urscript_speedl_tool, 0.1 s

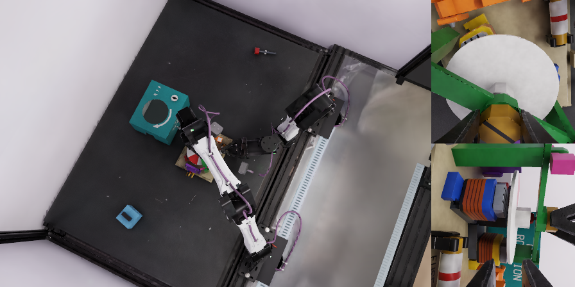R 41 1296 265, -98 17 -6, -17 -99 -2, 17. L -50 1252 264, 1 100 0, 78 -1 -63, 26. Camera 1369, 0 98 22, 100 0 0

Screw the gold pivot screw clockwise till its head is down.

speedl(in_tool([0.000, 0.000, 0.000, 0.00, 0.00, 0.00]), a=5) # right
rq_move(206) # right
speedl(in_tool([0.000, 0.000, 0.000, 0.00, 0.00, 0.00]), a=5) # left
rq_move(141) # left
